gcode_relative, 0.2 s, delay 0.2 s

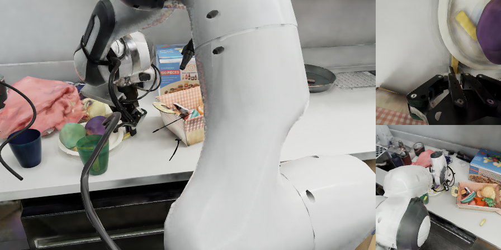R 632 195 212, 6 -6 -100, 68 74 0, 11. Camera -262 130 727, 86 -10 -49, -12 -99 0

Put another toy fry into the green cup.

G91 G1 X-1.9 Y-2.1 Z7.8 A-0.9 B-1.6 C0.0 S0.0
